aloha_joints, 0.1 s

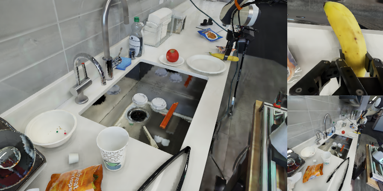R joints -57 45 -6 -94 8 139 -76, 312 -606 187, 0 0 -100, -12 99 0, 35. Camera 272 604 695, 35 -71 -61, -88 -48 6
[-0.993, 0.790, -0.112, -1.641, 0.143, 2.431, -1.329, 0.40]

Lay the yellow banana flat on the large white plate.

[-0.993, 0.790, -0.112, -1.641, 0.143, 2.431, -1.325, 0.39]
